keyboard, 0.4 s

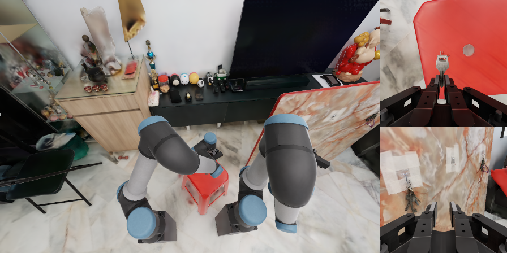R 621 715 385, 62 21 75, 77 0 -64, 20. L 132 1034 503, 11 99 2, -89 11 -45, 7. Camera 1173, -2 79 62, 100 3 0

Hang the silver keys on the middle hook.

R> a28 f31 w22 k17 q8 j7 L> a59 r41 w70 i2 e11 l6 x7
